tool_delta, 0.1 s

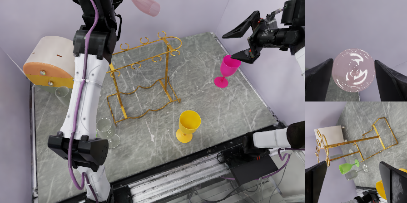R 284 482 526, -57 54 62, 55 81 -21, 91. L -129 303 581, -20 -10 97, 71 -70 7, 69. Camera 833, 0 86 51, 100 0 0

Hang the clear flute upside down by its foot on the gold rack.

R518540510482506475501 L468466520504490533459
